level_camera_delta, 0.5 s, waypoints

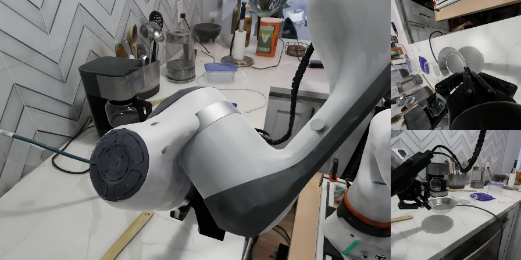R 2 428 359, 22 79 57, -31 61 -73, 3. Camera 518, 0 59 81, 100 -1 0

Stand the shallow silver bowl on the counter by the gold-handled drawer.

R496562494498502499497
